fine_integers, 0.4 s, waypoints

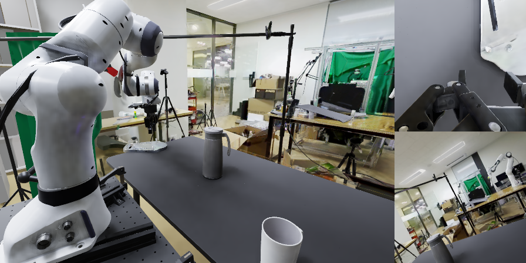R 469 522 151, 0 0 -100, 77 64 0, 49. Camera -21 -492 456, 62 74 -27, 77 -64 0
46874,52172,15060,13277,28468,-3,4898

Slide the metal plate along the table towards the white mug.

47228,53797,13720,12903,28678,58,4993
